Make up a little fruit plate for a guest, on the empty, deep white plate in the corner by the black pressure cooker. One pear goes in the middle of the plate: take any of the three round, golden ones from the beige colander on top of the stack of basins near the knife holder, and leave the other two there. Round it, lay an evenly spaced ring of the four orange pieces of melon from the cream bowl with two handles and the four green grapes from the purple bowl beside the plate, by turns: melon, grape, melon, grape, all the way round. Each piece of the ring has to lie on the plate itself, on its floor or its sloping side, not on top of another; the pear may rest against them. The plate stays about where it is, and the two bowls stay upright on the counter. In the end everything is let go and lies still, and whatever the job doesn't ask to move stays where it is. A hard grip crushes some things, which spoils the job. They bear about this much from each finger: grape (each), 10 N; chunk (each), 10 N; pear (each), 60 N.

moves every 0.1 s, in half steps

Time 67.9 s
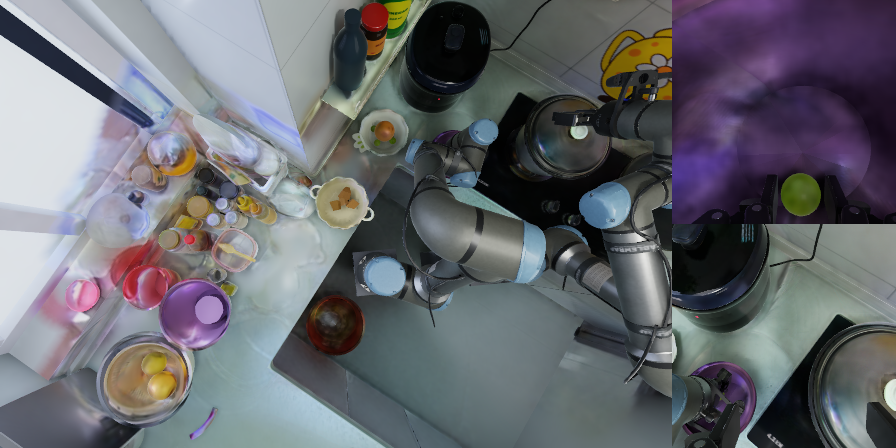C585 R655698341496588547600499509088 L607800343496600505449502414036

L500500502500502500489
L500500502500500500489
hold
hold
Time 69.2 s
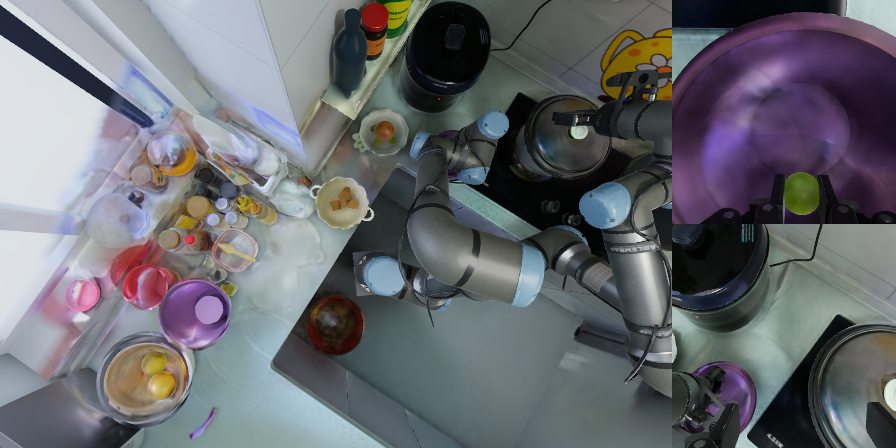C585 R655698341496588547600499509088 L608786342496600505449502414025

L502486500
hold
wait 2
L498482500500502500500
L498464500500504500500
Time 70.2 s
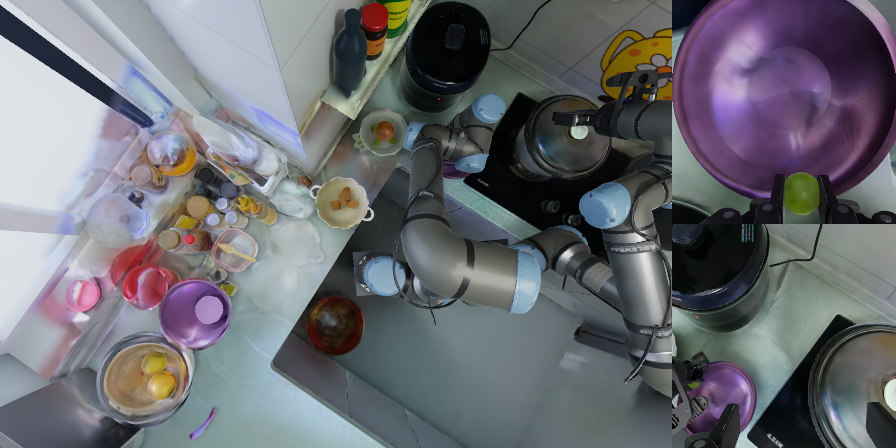C585 R655698341496588547600499509088 L597775351497600505423500437025

L389514590492600501500
L391522590494600501500
L391530588494598499500
L391532588494598499500
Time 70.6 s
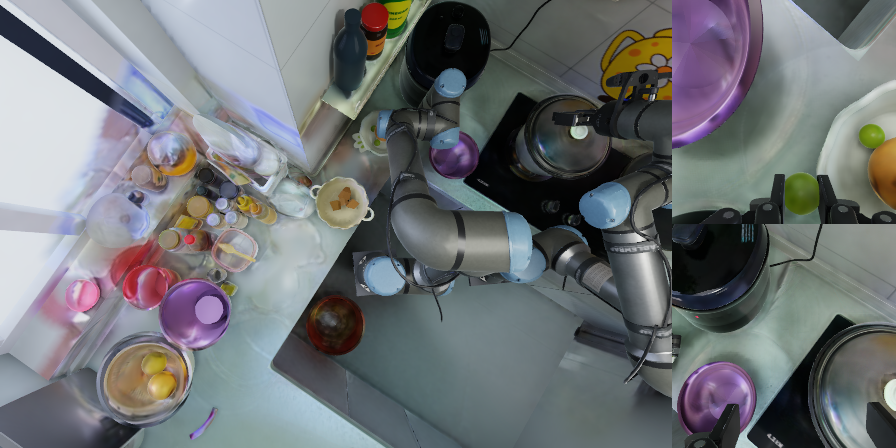C585 R655698341496588547600499509088 L577779367498600502400498496025

L397546577494594499500
L403558563494590499500
L426570536498568500500
L445572519498550498500
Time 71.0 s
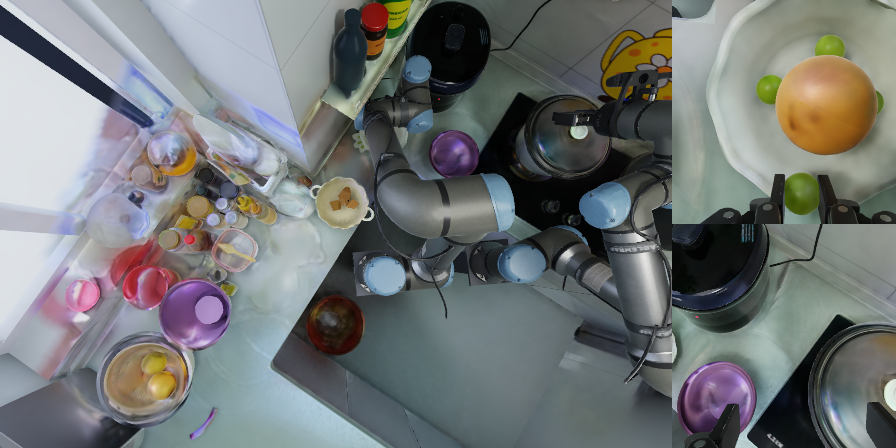C585 R655698341496588547600499509088 L561789378499600500411499546025

L472560500498526498500
L484544496498514500500
L497522495
L497510495
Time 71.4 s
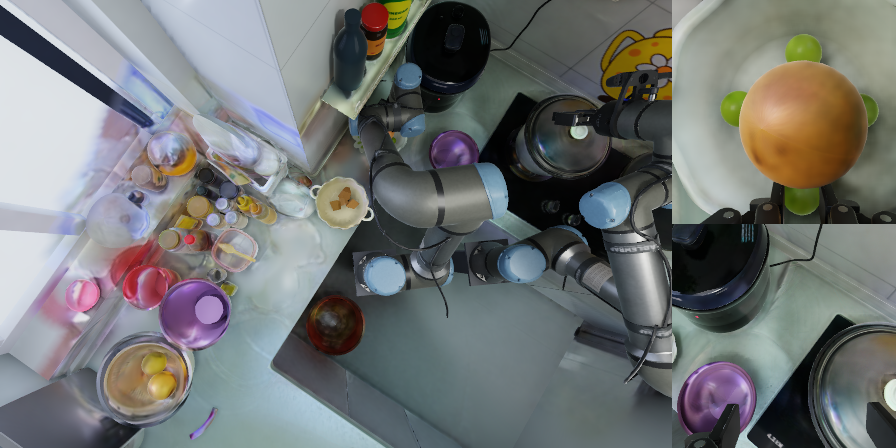C585 R655698341496588547600499509088 L558796377499600500416500554025

hold
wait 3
L500500500500500500509
L500500500500500500509
L500500500500500500509
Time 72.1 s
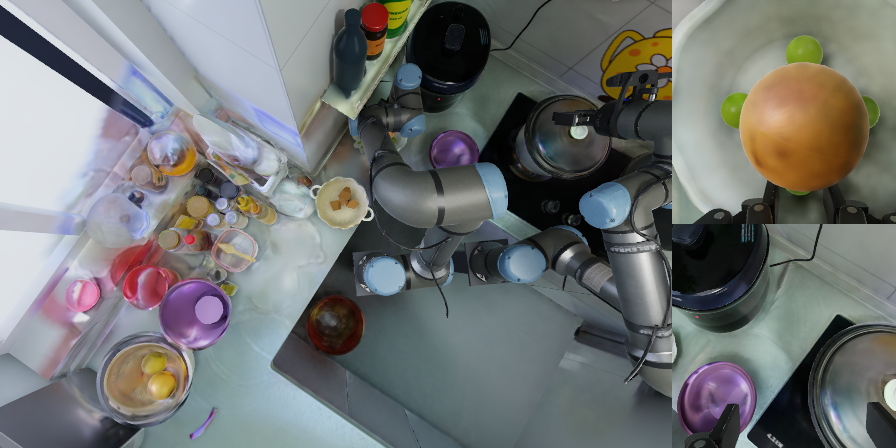C585 R655698341496588547600499509088 L558796377499600499416500554034

hold
hold
hold
L500478500
L500456500
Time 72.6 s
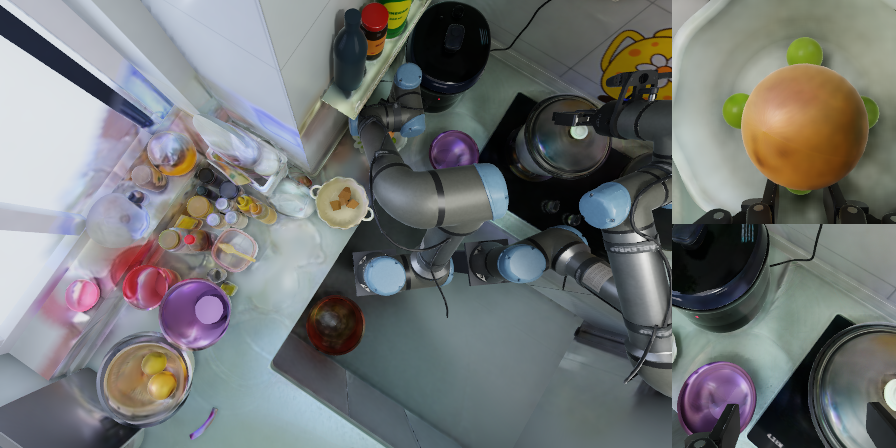C585 R655698341496588547600499509088 L558794377499600499416500554034

L490410485500498500500
L480382469500494500500
L455390431502486500500
L439422403502480500500
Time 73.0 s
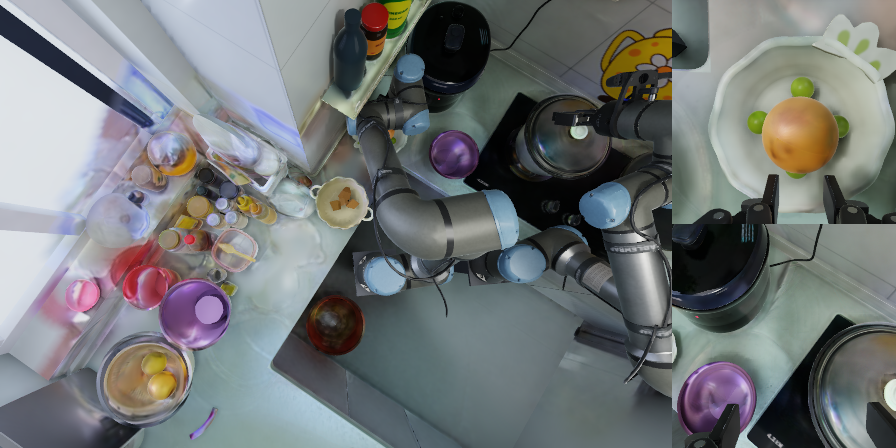C585 R655698341496588547600499509088 L553776369499600500413500549034

L422468376500474498527
L421492372500474498527
L419512370500472500525
L419510370500474500512
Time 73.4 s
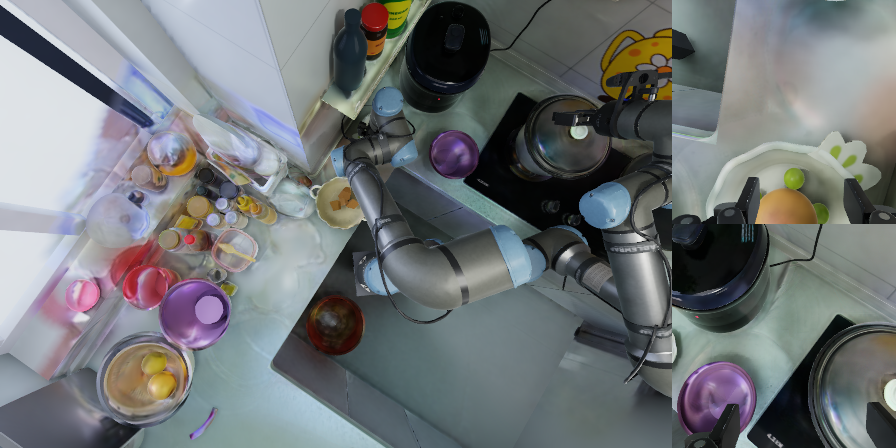C585 R655698341496588547600499509088 L538774345500600500406500534061

L417510372500474500500
L417510370500474500500
L419512370500474500500
L419512370500474500500
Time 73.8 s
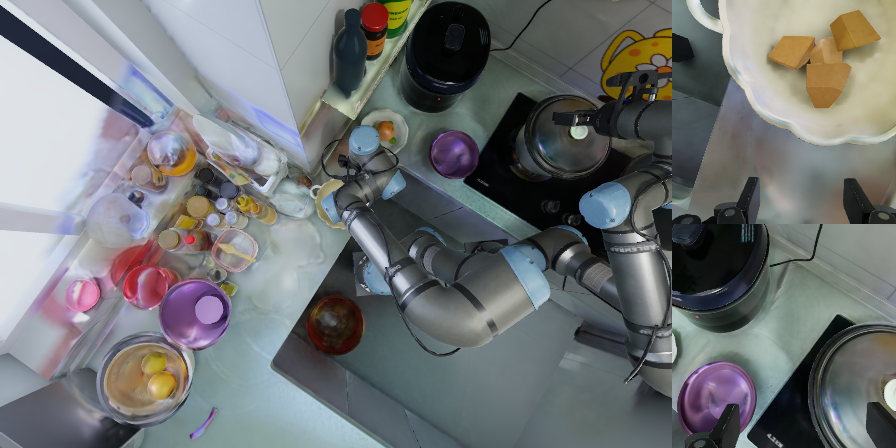C585 R655698341496588547600499509088 L523776321500600500402500517061

L429512385500476500500
L437510399500480500500
L457506432500486500500
L470504452500492500500
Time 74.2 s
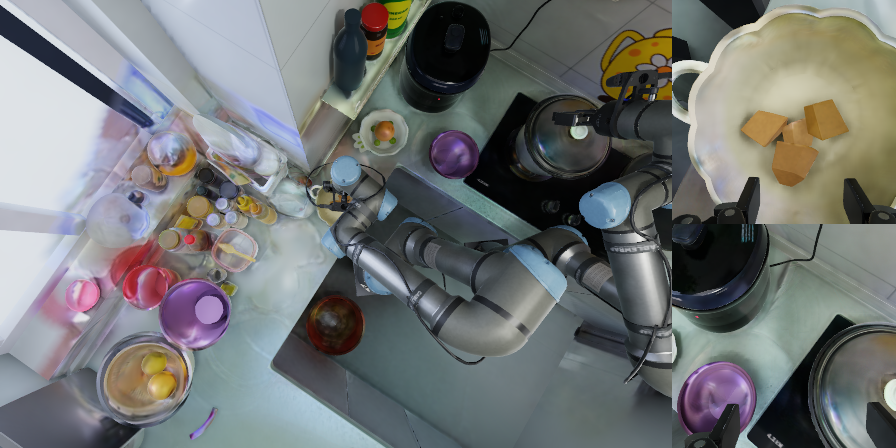C585 R655698341496588547600499509088 L512778304500600500400500506061

L491502481
L497502492
hold
hold
hold
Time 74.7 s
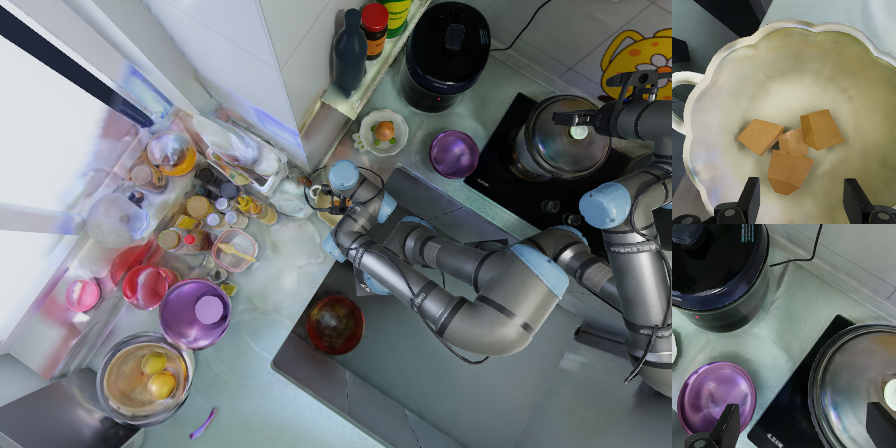C585 R655698341496588547600499509088 L511778302500600500400500505061

L497502495502474500481
L493502493504448501481
L489502488506414503482
L488502486508400503500
